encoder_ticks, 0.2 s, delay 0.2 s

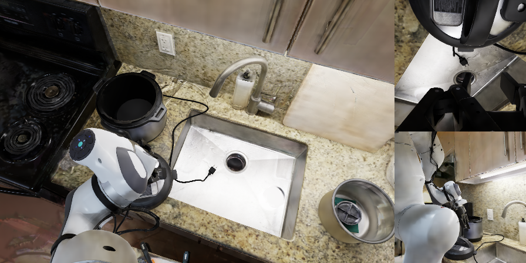R joints 11 -22 25 -152 -17 137 107, 381 191 318, 28 -23 -93, 84 52 12, 37. Camera 142 -7 1114, 44 11 -89, 26 -97 0
2168,1803,2329,315,1854,3608,3265,37

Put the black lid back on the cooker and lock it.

2150,1856,2518,354,1784,3558,3581,37
